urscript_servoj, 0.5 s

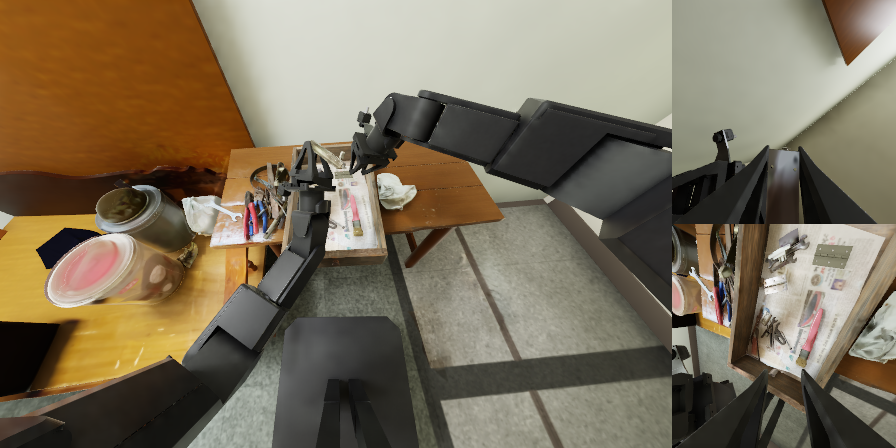R joints -68 25 78 -89 -97 -39 63, 598 -34 210, 4 40 -92, 30 -88 -37, 37. L joints 9 -5 -32 88 116 -43 10, 563 76 307, 77 -5 63, -50 56 65, 30. Torso joints 20. Base. Camera 214 27 574, 51 0 -86, -1 -100 -1
servoj([-1.1831, 0.4356, 1.3670, -1.5450, -1.6931, -0.6892, 1.1040]) # right
rq_move(162) # right
servoj([0.1654, -0.0887, -0.5592, 1.5397, 2.0293, -0.7518, 0.1786]) # left
rq_move(178) # left
set_torso([0.020])
set_base([0.000, 0.000, 0.0000])

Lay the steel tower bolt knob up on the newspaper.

servoj([-1.2270, 0.4654, 1.2779, -1.5510, -1.7872, -0.5641, 1.1917]) # right
rq_move(157) # right
servoj([0.1768, -0.1260, -0.5670, 1.5539, 2.0460, -0.6469, 0.1944]) # left
rq_move(255) # left
set_base([0.000, 0.000, 0.0002])
